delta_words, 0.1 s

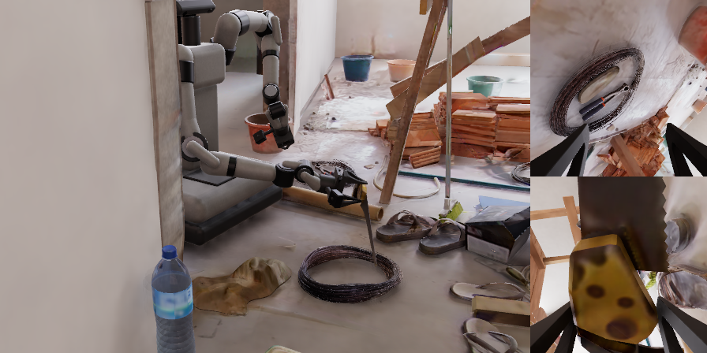R 293 646 1638, 98 21 2, -21 97 8, 60. L 71 647 2186, 11 70 71, -31 -65 69, 62. Camera 866, 0 34 94, 100 0 0

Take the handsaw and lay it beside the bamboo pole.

R right 1 up 2 away 9 tipaway 2 cw 1 close 40 L right 0 open 1
